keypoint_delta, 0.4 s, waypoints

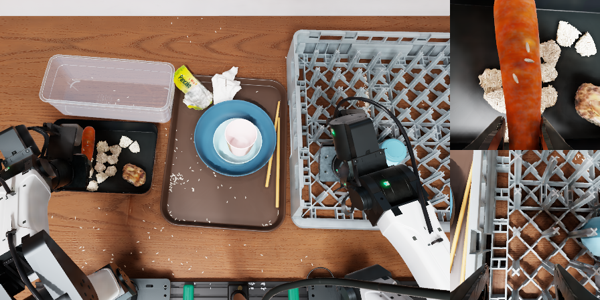R 228 730 259, 6 84 54, 100 -6 -2, 44. L -324 824 263, 13 89 43, 99 -12 -6, 22. Camera 913, 0 94 34, 100 0 0

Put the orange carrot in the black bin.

R443500489528499507518493497 L484534500486500501530495501
